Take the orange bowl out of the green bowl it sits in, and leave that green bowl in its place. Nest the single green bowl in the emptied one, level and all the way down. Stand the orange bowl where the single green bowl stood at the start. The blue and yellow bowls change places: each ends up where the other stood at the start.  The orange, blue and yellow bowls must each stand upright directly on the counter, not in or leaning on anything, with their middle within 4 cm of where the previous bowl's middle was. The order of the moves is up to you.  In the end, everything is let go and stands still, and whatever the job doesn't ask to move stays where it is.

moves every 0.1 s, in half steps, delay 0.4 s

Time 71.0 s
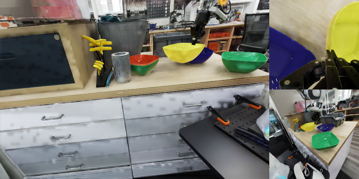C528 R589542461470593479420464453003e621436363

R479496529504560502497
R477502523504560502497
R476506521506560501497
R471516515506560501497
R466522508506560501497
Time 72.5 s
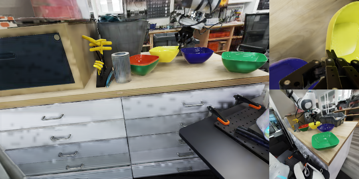C528 R570551474469594515419466547003e616436362

R493522498507514500497
R493520498507514500497
R493520498506514498497
R495518496504512499497
R499512498506508498497
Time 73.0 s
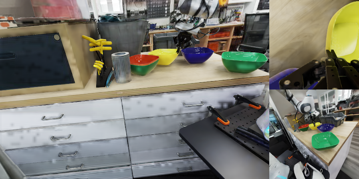C528 R568556473471594518424466555003e615436363

R502508499506506498497
R506506498506504498497
R506506498506504498497
R506506498506502498497
R506506498506502498497
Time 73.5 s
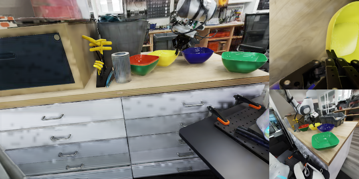C528 R566558473472594520427465559003e614437364

R505506496504502499531
R505504496502502499531
R505502496500500500529
R504500499500500500520
R504498499500500500511
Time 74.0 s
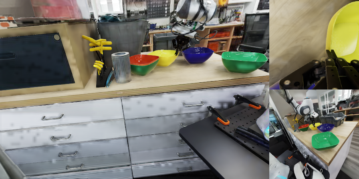C528 R566558473472594522428465560003e613437364

R503498500
hold
hold
hold
hold
